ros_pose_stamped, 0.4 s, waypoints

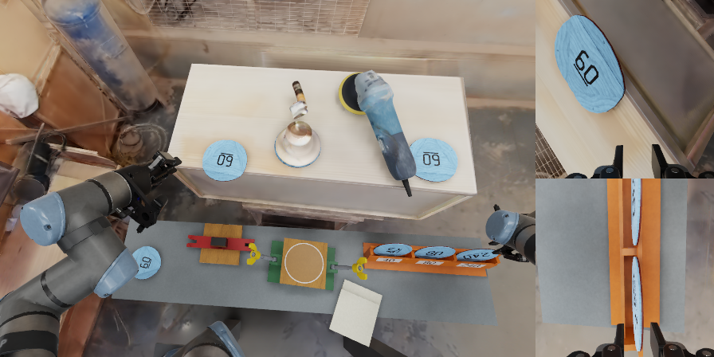R 400 -592 848, -20 0 -98, 98 -1 -20, 26. L 516 360 1129, 63 -31 -71, -46 58 -67, 28. Camera 252 84 1770, 35 5 -94, 6 -100 -3
right_pose: {position: {x: 0.4004, y: -0.5920, z: 0.8483}, orientation: {x: -0.708, y: -0.699, z: 0.070, w: 0.070}}
right_gripper: {position: 0.0258}
left_pose: {position: {x: 0.5163, y: 0.3602, z: 1.1289}, orientation: {x: -0.355, y: 0.854, z: -0.285, w: 0.251}}
left_gripper: {position: 0.0276}

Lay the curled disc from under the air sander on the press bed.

right_pose: {position: {x: 0.4002, y: -0.5919, z: 0.8482}, orientation: {x: -0.708, y: -0.699, z: 0.069, w: 0.070}}
right_gripper: {position: 0.0256}
left_pose: {position: {x: 0.5038, y: 0.3235, z: 1.0950}, orientation: {x: -0.381, y: 0.782, z: -0.419, w: 0.262}}
left_gripper: {position: 0.0281}
